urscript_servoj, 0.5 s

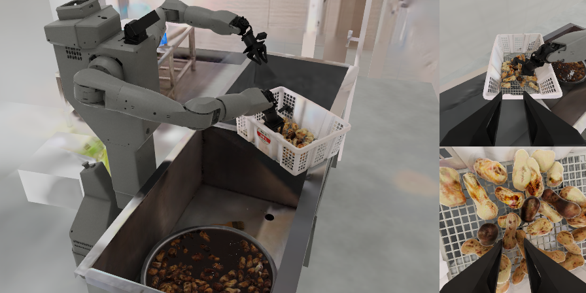R joints -80 3 99 62 -116 -51 -35, 643 285 36, 29 23 -93, 70 -71 4, 37. L joints 68 104 -66 -116 80 35 24, 511 447 313, 66 -43 -61, -55 -84 -1, 39. Camera 968 -1457 1149, -28 78 -56, 94 34 0
servoj([-1.4021, 0.0594, 1.7337, 1.0772, -2.0244, -0.8918, -0.6133]) # right
rq_move(149) # right
servoj([1.1846, 1.8173, -1.1519, -2.0285, 1.4037, 0.6075, 0.4261]) # left
rq_move(145) # left

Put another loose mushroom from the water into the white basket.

servoj([-1.4746, 0.0017, 1.6950, 1.1973, -2.0612, -0.9251, -0.6523]) # right
rq_move(148) # right
rq_move(141) # left
